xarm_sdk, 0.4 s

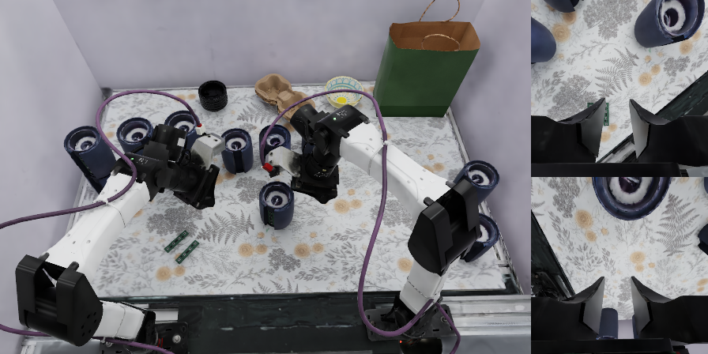R 271 -123 168, 3 22 -98, 99 -12 0, 35. L 280 143 166, 34 -48 -81, -66 -73 16, 34. Camera -178 11 952, 54 -1 -84, -6 -100 -3
right.set_servo_cartesian([270.9, -123.1, 168.3, 179.9, -12.8, 83.3])
right.set_gripper_position(321)
left.set_servo_cartesian([279.8, 142.6, 165.7, 168.8, -34.4, -35.7])
left.set_gripper_position(312)

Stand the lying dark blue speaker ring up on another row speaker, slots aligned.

right.set_servo_cartesian([274.2, -189.5, 175.4, 177.9, -10.8, 75.1])
right.set_gripper_position(326)
left.set_servo_cartesian([313.6, 77.4, 172.3, 175.2, -41.4, -45.9])
left.set_gripper_position(317)
